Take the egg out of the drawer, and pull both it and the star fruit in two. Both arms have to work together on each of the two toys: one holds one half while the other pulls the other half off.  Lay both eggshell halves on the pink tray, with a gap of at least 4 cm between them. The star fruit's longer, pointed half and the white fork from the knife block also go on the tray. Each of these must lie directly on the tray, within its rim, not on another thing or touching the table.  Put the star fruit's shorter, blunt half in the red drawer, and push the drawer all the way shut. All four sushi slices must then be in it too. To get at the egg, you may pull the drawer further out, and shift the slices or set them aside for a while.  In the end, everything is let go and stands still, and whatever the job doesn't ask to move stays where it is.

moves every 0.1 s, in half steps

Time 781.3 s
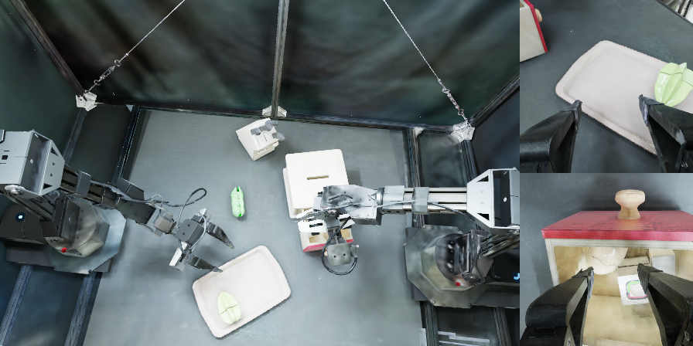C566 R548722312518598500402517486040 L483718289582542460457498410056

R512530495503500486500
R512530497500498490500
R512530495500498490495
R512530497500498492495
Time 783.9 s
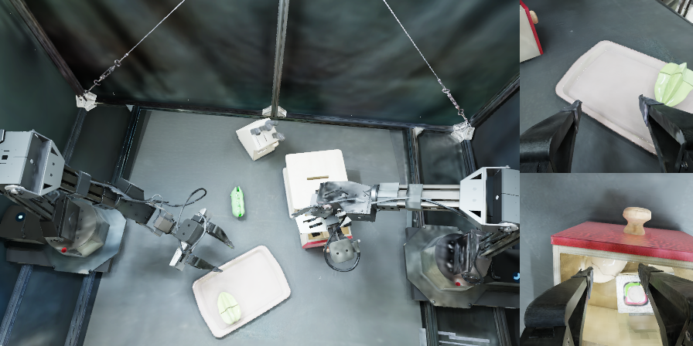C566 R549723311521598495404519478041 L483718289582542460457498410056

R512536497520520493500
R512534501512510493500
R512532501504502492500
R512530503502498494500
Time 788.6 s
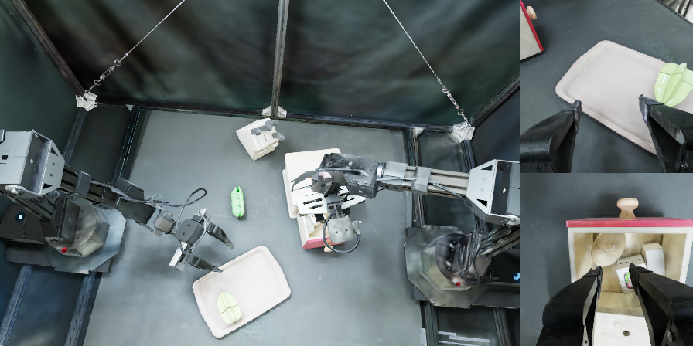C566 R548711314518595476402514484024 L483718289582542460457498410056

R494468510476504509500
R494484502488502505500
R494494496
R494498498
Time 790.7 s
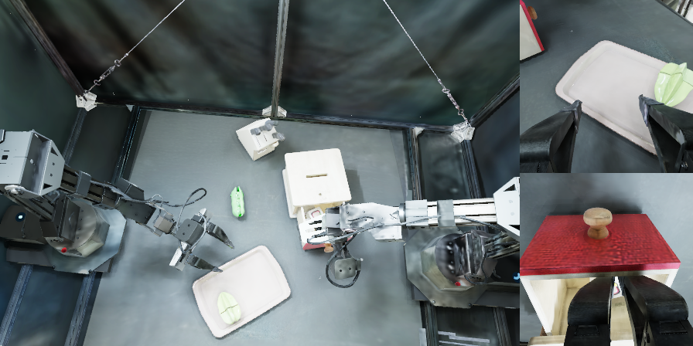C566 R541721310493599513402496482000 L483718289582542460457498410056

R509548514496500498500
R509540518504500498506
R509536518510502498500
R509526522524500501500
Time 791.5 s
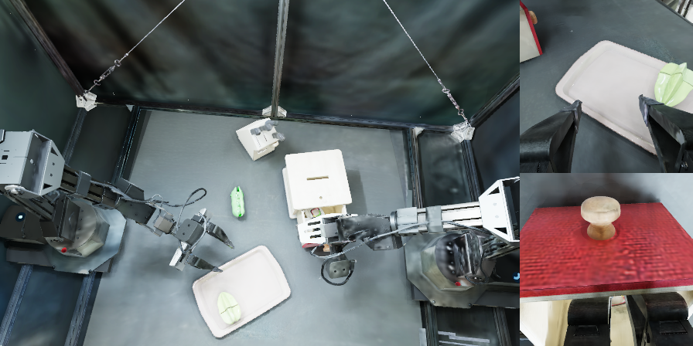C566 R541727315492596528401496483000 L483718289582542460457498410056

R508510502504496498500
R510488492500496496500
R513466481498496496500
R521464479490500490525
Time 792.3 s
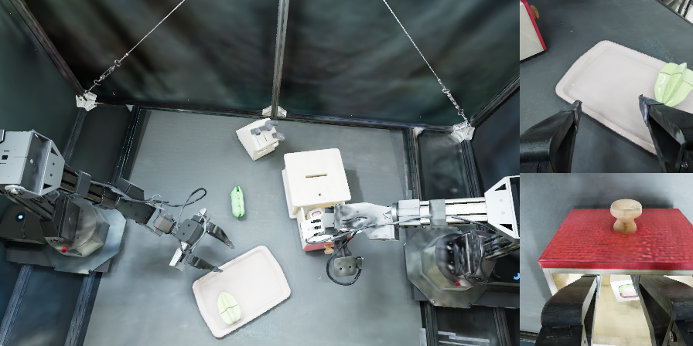C566 R548721311509599513402511486025 L483718289582542460457498410056

R524510499479510477500
R516516501487506487500
R510522502494504496500
R504518502
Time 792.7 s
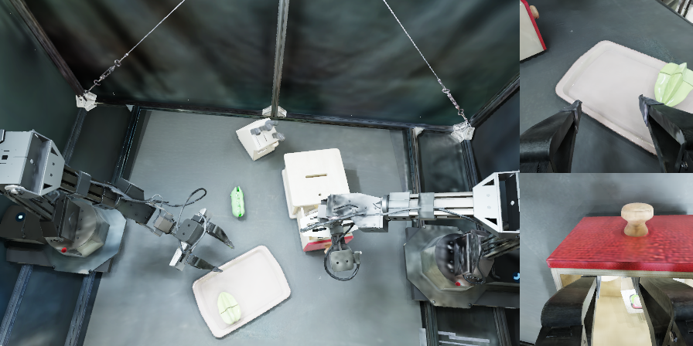C566 R550723311516599505402516488025 L483718289582542460457498410056

R506512500
R508510500
R510510500
R508510502496484496500
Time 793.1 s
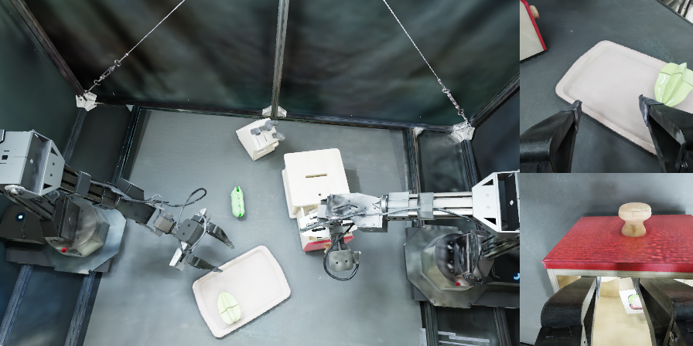C566 R550724311515599505402516487025 L483718289582542460457498410056

R506510502492470494500
R504508504488462493500
R500504506486460495500
R498502508486462497500
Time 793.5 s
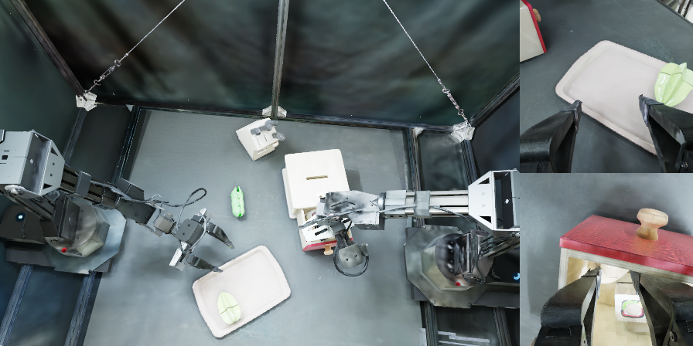C566 R550725311518598501409517462025 L483718289582542460457498410056

R496500508484462499500
R496500506484462501500
R498502506486462501500
R496502506488462503500
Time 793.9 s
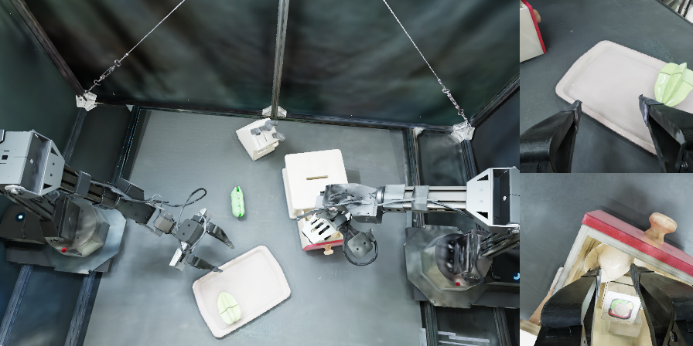C566 R549724312518598495421511439025 L483718289582542460457498410056

R496502506488462503500
R500504504492476502500
R502504504496490500500
R500484506498500500500
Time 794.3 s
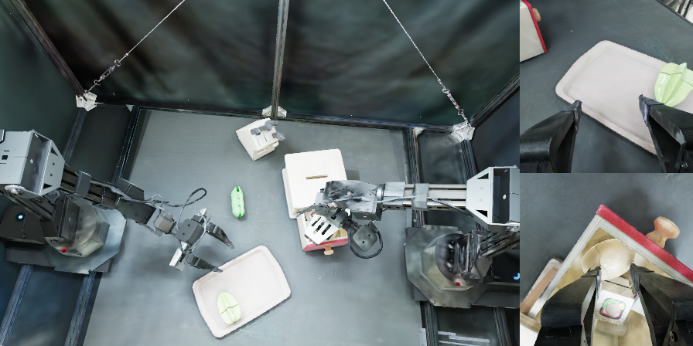C566 R548724312517598493430507429025 L483718289582542460457498410056

R498462508498506498500
R496452510496516498500
R494452508496526498500
R493458512494536498500
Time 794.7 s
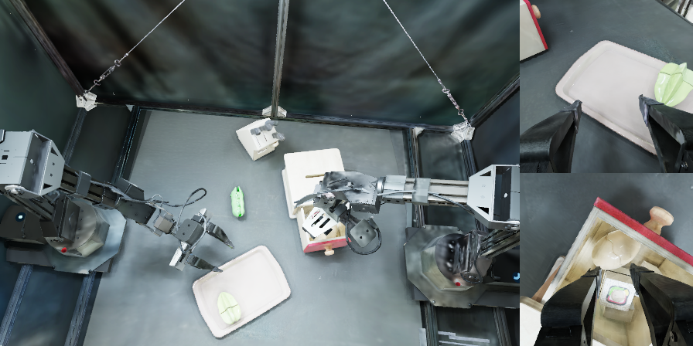C566 R548718313519597488423507436025 L483718289582542460457498410056

R494462510492540496500
R493466512492542496500
R496472508490542496500
R496474508490542496500
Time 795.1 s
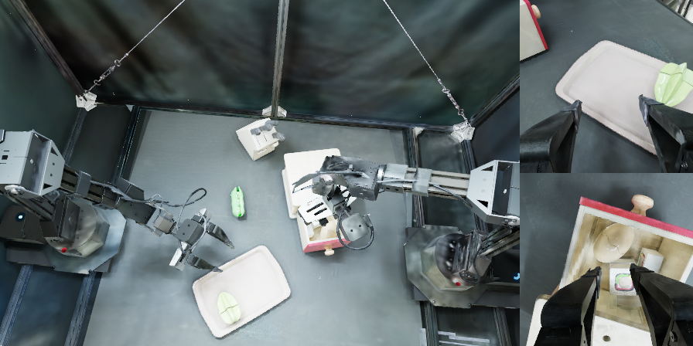C566 R547713314517596478410507457025 L483718289582542460457498410056

R496474508490542494500
R496472510490542494500
R496474508490540494500
R498482506494526496500
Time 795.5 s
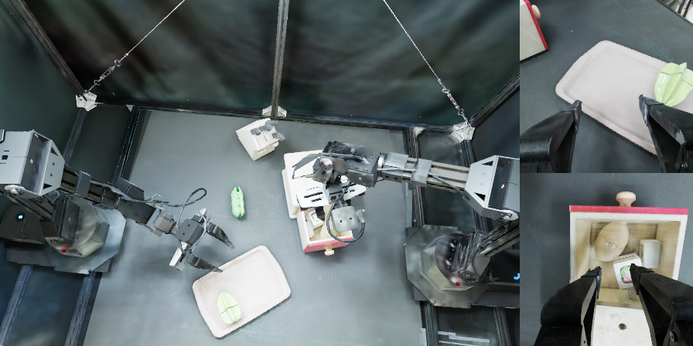C566 R547709315515594469403509480025 L483718289582542460457498410056

R498488504496512500500
R498494502
R498494504
R498496504
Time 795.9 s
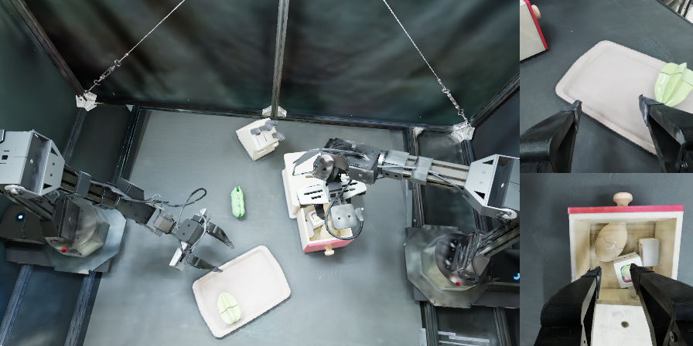C566 R547709315515594468402509482025 L483718289582542460457498410056

R498496502
R498496502
hold
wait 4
R500514494516504497515
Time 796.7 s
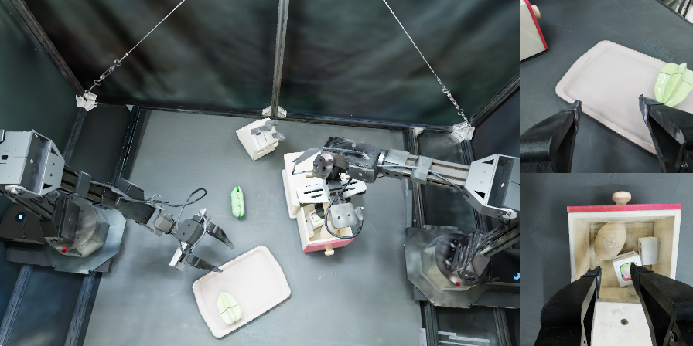C566 R546709315514594469402510484028 L483718289582542460457498410056

R503532488530508493515
R503542478538506492509
R505542470540502490500
R511544478536502492500
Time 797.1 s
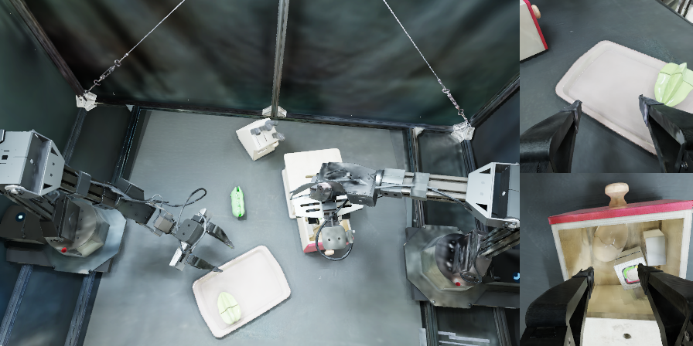C566 R546715313518598489402517494040 L483718289582542460457498410056

R511544482532500493500
R511532488520498495500
R512532493508496496500
R514536495502496496500
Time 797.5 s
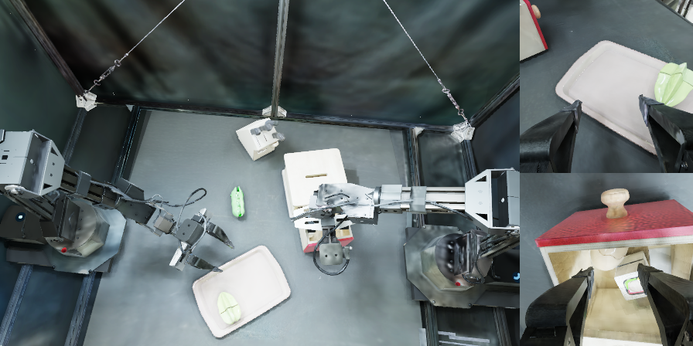C566 R547720312519598499402519497040 L483718289582542460457498410056

R514538497
R514532497
R516528495
R516528497500498494500
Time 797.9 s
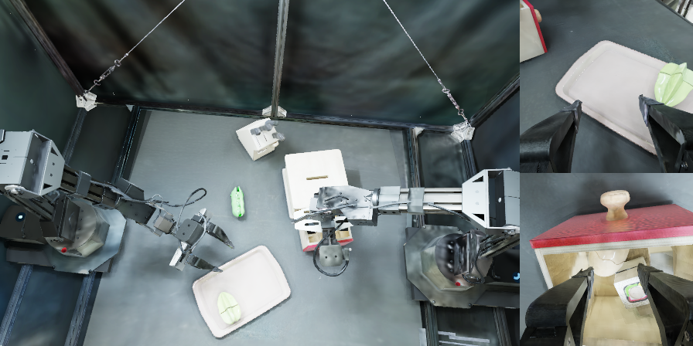C566 R547722312518598500402518497040 L483718289582542460457498410056

R518532497500498494500
R516534497500498494500
R518532495500496494500
R520530495500498492500
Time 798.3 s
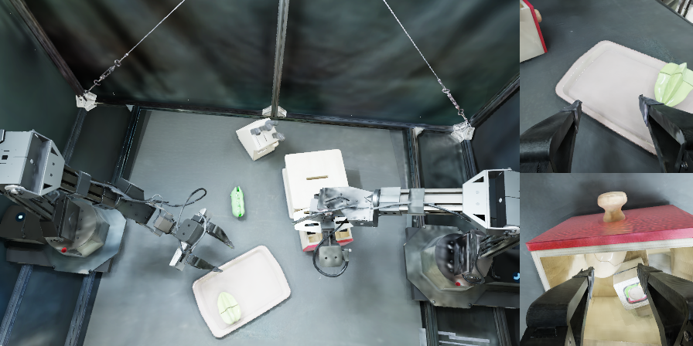C566 R546723312516599501401516497039 L483718289582542460457498410056

R520532497500498492495
R520530497500498492495
R520530497498498492492
R524530495498498490495
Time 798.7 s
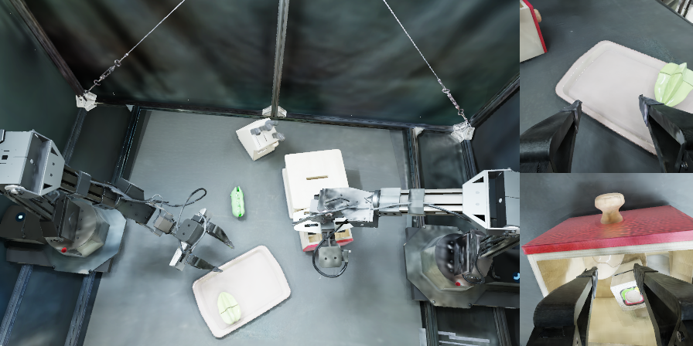C566 R547724312517599501401517498031 L483718289582542460457498410056

R522528497498498490500
R516516499500498494500
R512514499
R510512496
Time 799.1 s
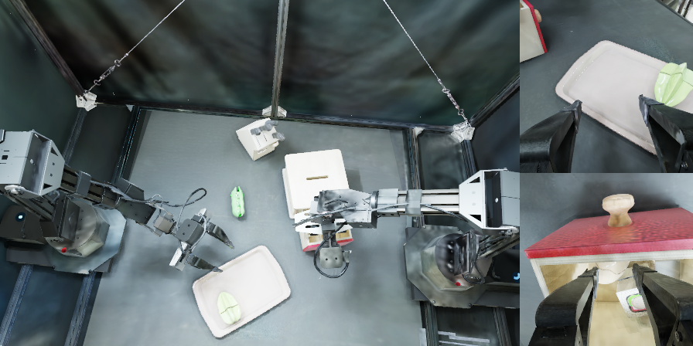C566 R548725312518598501402518497030 L483718289582542460457498410056

R510512496492486496500
R510510498486474495500
R510510496482468495500
R506508496480468497500
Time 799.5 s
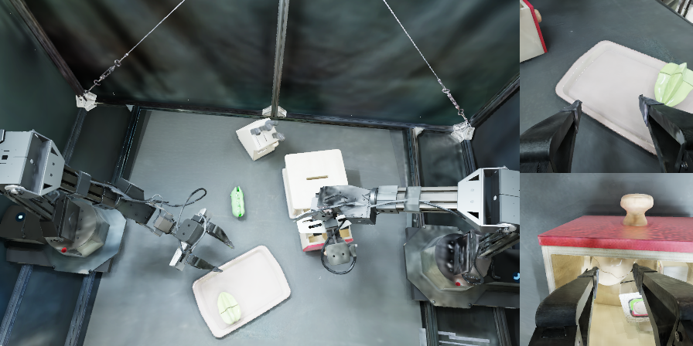C566 R549726312521598497404520481030 L483718289582542460457498410056

R500506496480468499500
R500504498480468499500
R496504496480468501500
R498504496480468499500
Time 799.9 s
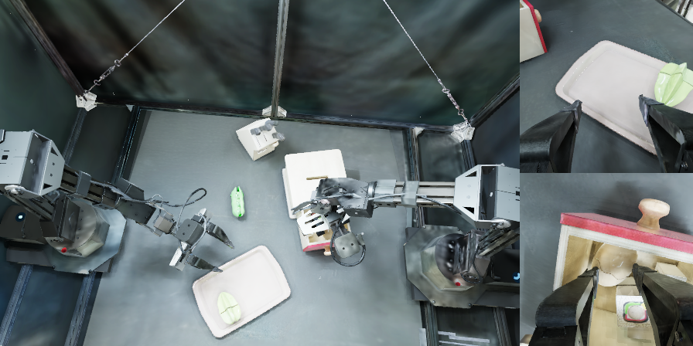C566 R549726312522597489410516460030 L483718289582542460457498410056

R496504496488480501500
R498506500494490500500
R498506500
R498506502
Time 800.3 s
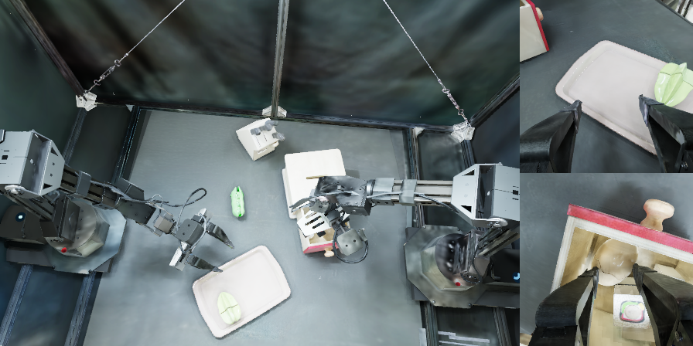C566 R549725312523596487412515455030 L483718289582542460457498410056

R498506500
R498506500
R498506500
R498506502
R498506502
R498506500
R498506502
R498506502
R498506500
R498506500
R498506500
R498506500
R498506502
R498504500500498500508
R498502500502498500508
R500502500502498500505
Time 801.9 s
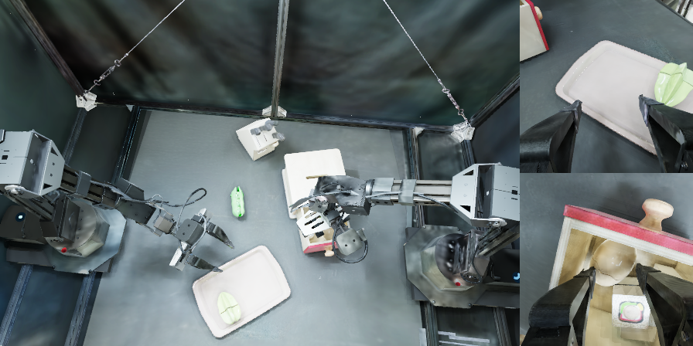C566 R549725312523596486412515455037 L483718289582542460457498410056

R500500500504498500500
R502502500512510499506
R502502500520524497506
R504504496522532497500
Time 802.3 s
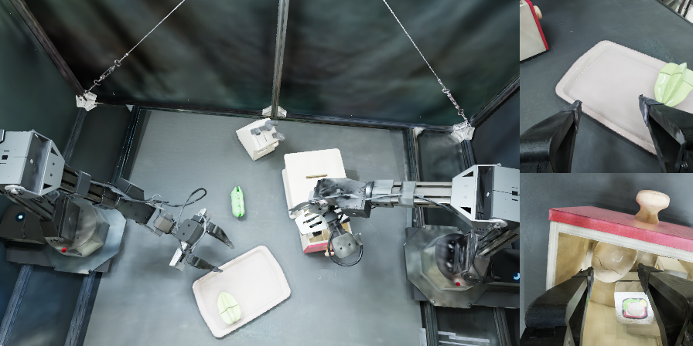C566 R549726313523597492408519467040 L483718289582542460457498410056

R504504492522532497500
R504504492520528499500
R504504494518522499500
R506508496512510499500
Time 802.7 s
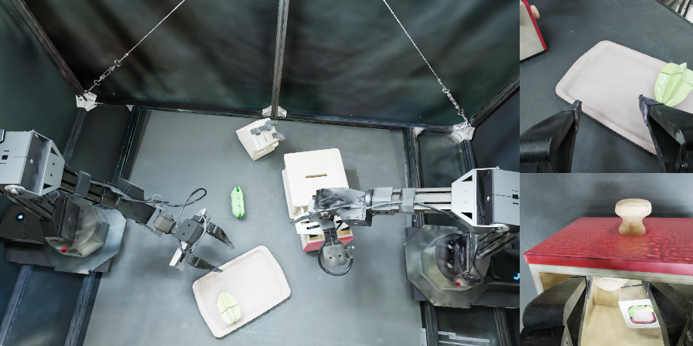C566 R549727312523597499404523487042 L483718289582542460457498410056

R506510496506502496500
R504508496
R504506494
R502504494500496500495
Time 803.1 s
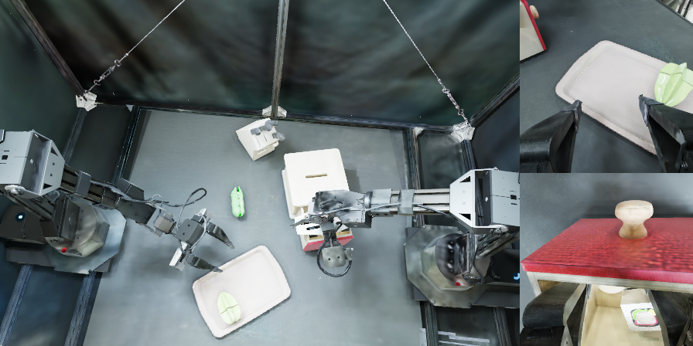C566 R550728312524597500404524489042 L483718289582542460457498410056

R502504496500496500495
R502502496500496498492
R502502496500498498492
R502500496500498500495
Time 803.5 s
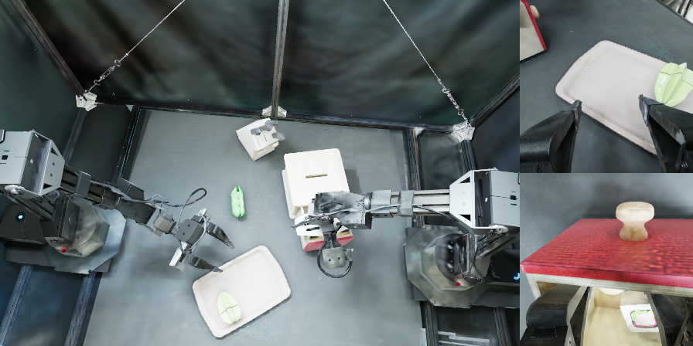C566 R550728312524597501404524488039 L483718289582542460457498410056

R500500500500500500495
R500500500500500500506
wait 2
R500480500
R498460500
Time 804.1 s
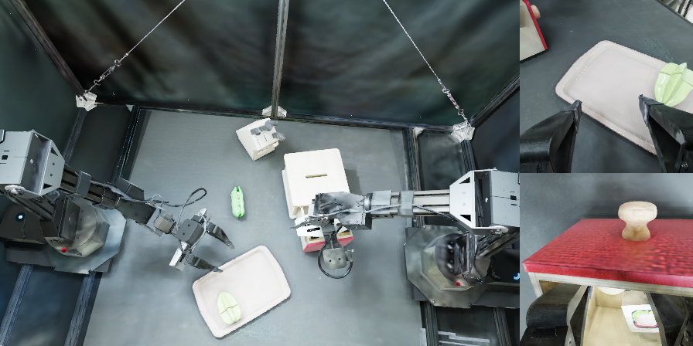C566 R551727312526597501404526488039 L483718289582542460457498410056

R492438502500500504500
R484420501502498508500
R476408501501498512500
R472402501501498516500
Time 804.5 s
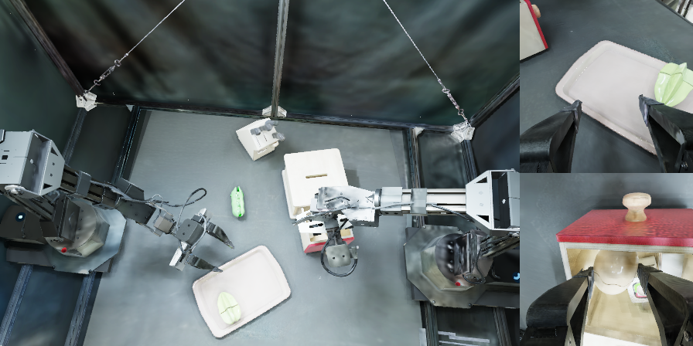C566 R550716311524597501404524487039 L483718289582542460457498410056

R470398501501498518500
R470398501501498518500
R478428501499498514500
R484458501500498510500
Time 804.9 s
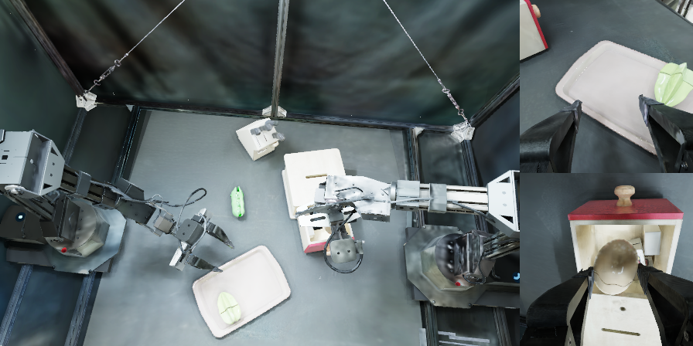C566 R547705311518598501403518486039 L483718289582542460457498410056

R488476501500500506500
R490480504502500506500
R490482504502500506500
R490484504502500506500
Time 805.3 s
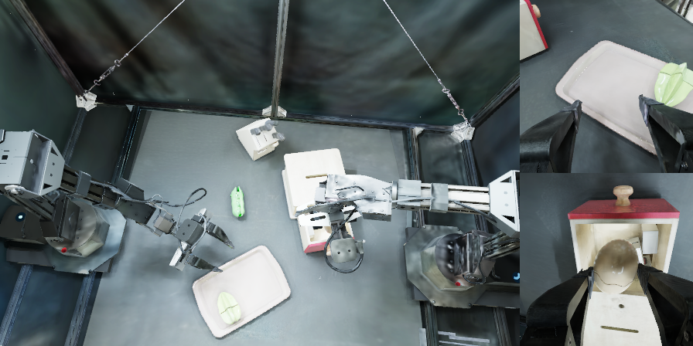C566 R546703311517598501403517486039 L483718289582542460457498410056

R494488504
R496492504
R498494502
hold
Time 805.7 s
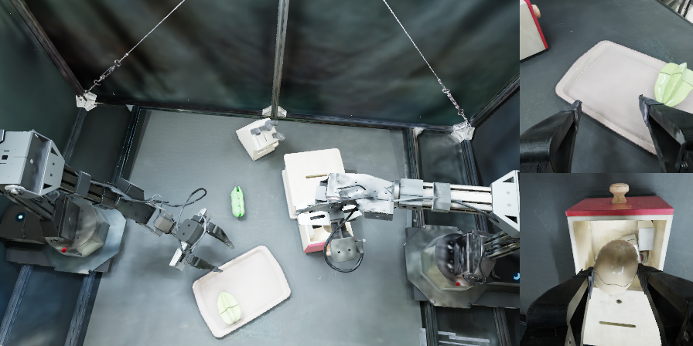C566 R545702311516599501402516486039 L483718289582542460457498410056

hold
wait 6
R488500493500516502500
R479502485500534504500
R471504479500544504500
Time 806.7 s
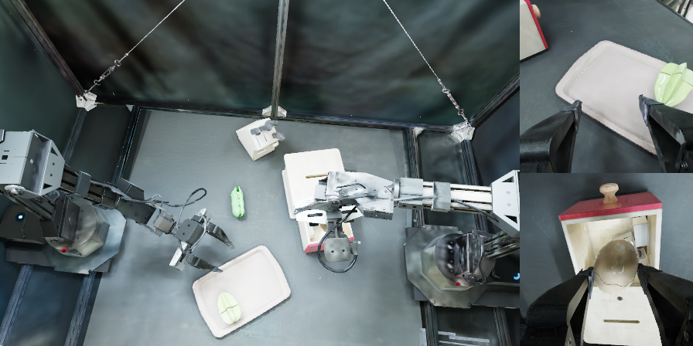C566 R543701311514599500401514499039 L483718289582542460457498410056

R469508473500542504500
R467508471500542504500
R467508471500542504500
R465508470498542504500
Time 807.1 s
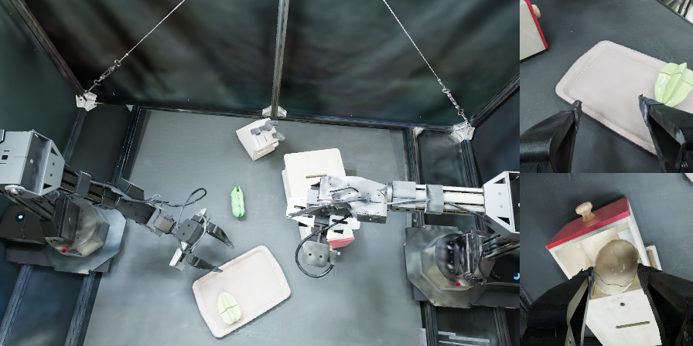C566 R539701307510599498404511527039 L483718289582542460457498410056

R465510470498542504500
R465510470498544504500
R465512470500544504500
R463516468500542504500
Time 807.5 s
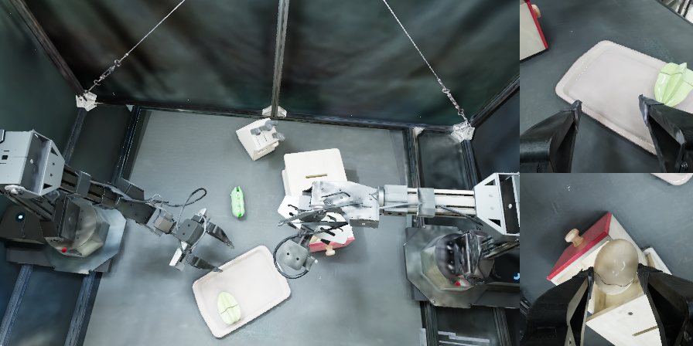C566 R533702303507600497415507553039 L483718289582542460457498410056

R463516470500542504500
R463520468498542504500
R461520468498542506500
R459522466500542506500
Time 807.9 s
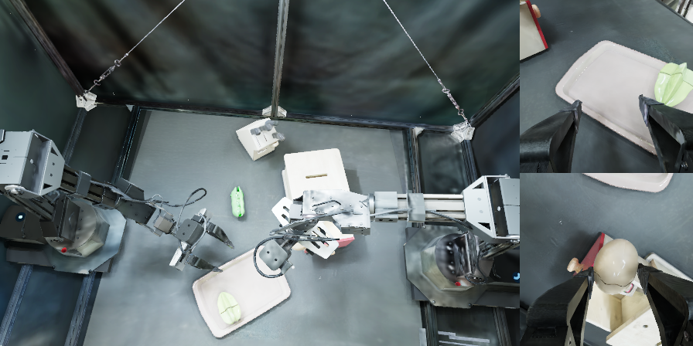C566 R527704298503600496433505574039 L483718289582542460457498410056

R461524468500544504500
R461526466500544504500
R459528468500542506500
R459530468500542506500
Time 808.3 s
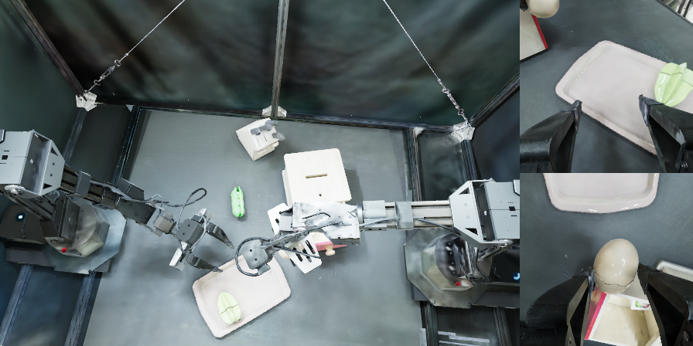C566 R521708294499600497456502590039 L483718289582542460457498410056

R457532466500542506500
R459532466500542506500
R457532468502542506500
R457532468502542506500
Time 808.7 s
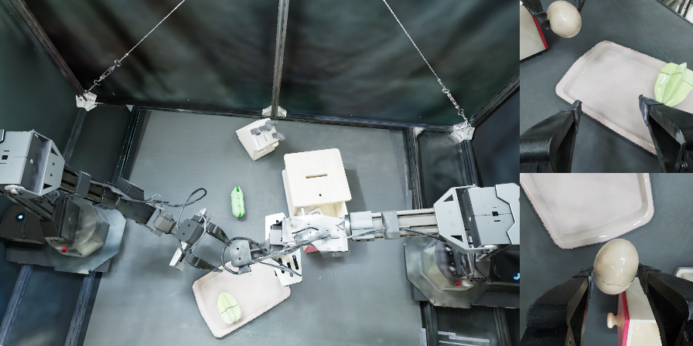C566 R515713289495600499483500598039 L483718289582542460457498410056

R457532466502542506500
R459532468502542506500
R457532468502542506500
R459532470502538506500
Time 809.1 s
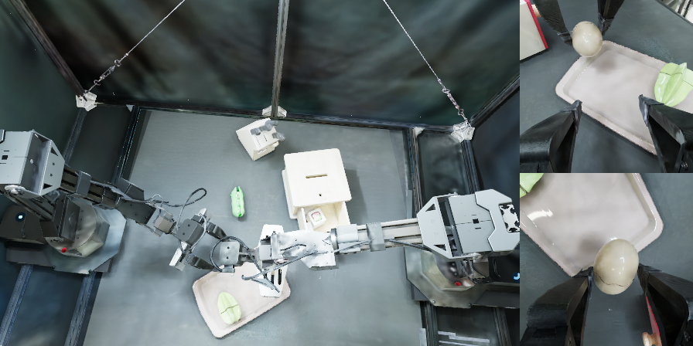C566 R508718284493600502511499599039 L483718289582542460457498410056

R463532472502536506500
R471534477500526506500
R479538483500516504500
R486542489500508504500
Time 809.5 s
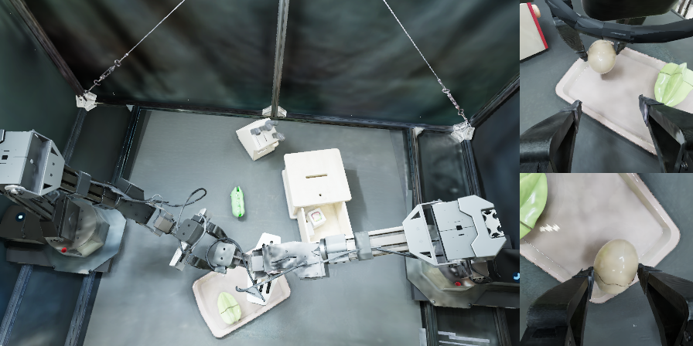C566 R504724281491600504526499597039 L483718289582542460457498410056

R492544492
R496532494
R504522492
R506514494502500498517
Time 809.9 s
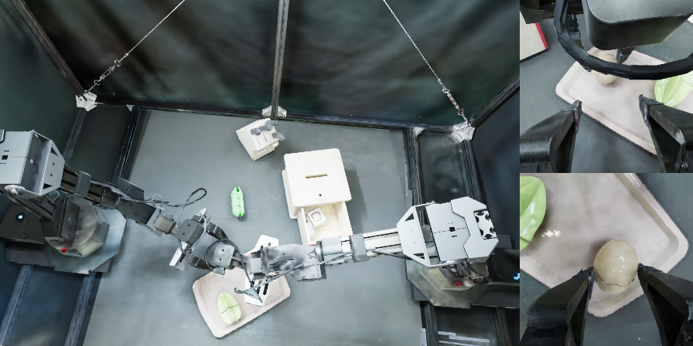C566 R502728281489599504527499596041 L483718289582542460457498410056

R506512494502500498517
R506510492500498498511
R504510492
R504508496
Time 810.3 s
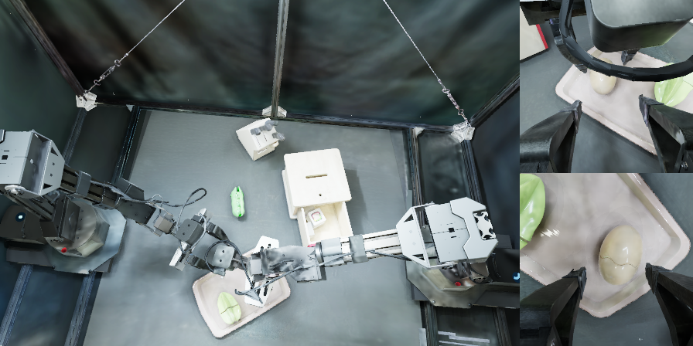C566 R503729281490599504527499596055 L483718289582542460457498410056

R504506498
R502504498
R508496494505506512500
R514488493511512527500
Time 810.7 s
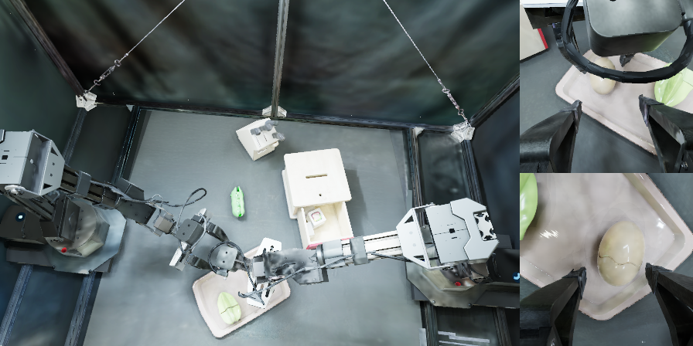C566 R505731281488599506530497595055 L483718289582542460457498410056

R513470489514512539500
R513460487514510541500
R512462491514512541500
R514464493514512541500
